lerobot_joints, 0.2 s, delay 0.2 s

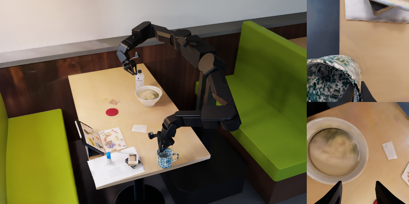R joints -79 67 88 -101 24 57 -65, 331 -266 229, -30 71 -64, 65 64 41, 39. L joints 37 -68 -63 109 71 40 -55, 386 390 99, 34 9 -94, 0 -100 -10, 8. Camera 834 1478 1225, -29 -77 -56, -94 35 0
{"right_j1.pos": -78.6, "right_j2.pos": 66.7, "right_j3.pos": 88.0, "right_j4.pos": -100.8, "right_j5.pos": 24.0, "right_j6.pos": 56.8, "right_j7.pos": -64.7, "right_grip.pos": 39, "left_j1.pos": 37.4, "left_j2.pos": -68.2, "left_j3.pos": -63.4, "left_j4.pos": 109.3, "left_j5.pos": 70.9, "left_j6.pos": 40.1, "left_j7.pos": -54.6, "left_grip.pos": 8}

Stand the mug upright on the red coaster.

{"right_j1.pos": -78.6, "right_j2.pos": 66.7, "right_j3.pos": 88.0, "right_j4.pos": -100.8, "right_j5.pos": 24.0, "right_j6.pos": 56.8, "right_j7.pos": -64.7, "right_grip.pos": 40, "left_j1.pos": 37.8, "left_j2.pos": -68.4, "left_j3.pos": -63.3, "left_j4.pos": 109.5, "left_j5.pos": 71.0, "left_j6.pos": 39.8, "left_j7.pos": -54.5, "left_grip.pos": 0}
